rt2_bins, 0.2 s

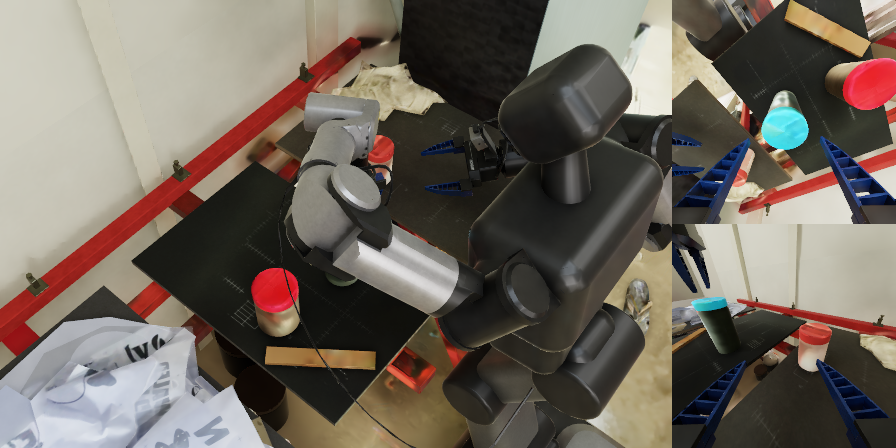R 345 -180 113, 75 64 -19, 64 -76 -3, 102. L 368 103 212, 0 0 -100, 50 87 0, 101. Camera -157 756 1295, 38 -46 -80, -77 -64 0

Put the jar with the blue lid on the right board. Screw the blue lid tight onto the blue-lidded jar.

0 129 152 126 129 127 146 0 128 128 128 128 128 128 1
